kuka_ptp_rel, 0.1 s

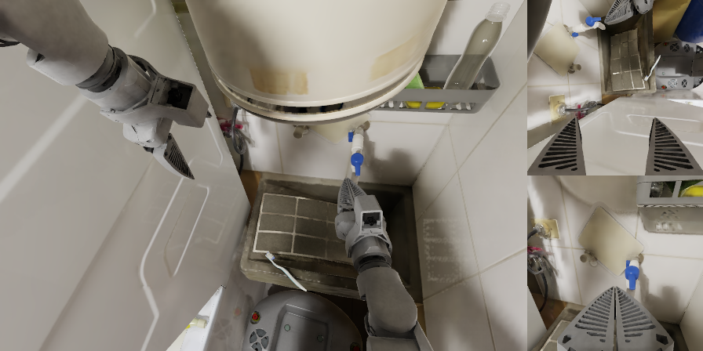R joints -82 -2 -15 -141 -4 -59 5, 585 -68 359, 90 27 -34, 28 -96 0, 0. L joints -111 -18 -168 -116 -102 -18 -50, 476 232 585, 33 0 -94, -94 0 -33, 119. Camera 196 -46 978, 50 27 -83, 28 -95 -14

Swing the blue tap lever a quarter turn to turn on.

R: PTP_REL {A1 1.17, A2 0.12, A3 0.30, A4 1.65, A5 0.22, A6 0.46, A7 0.14}
L: GRIP(119.0)
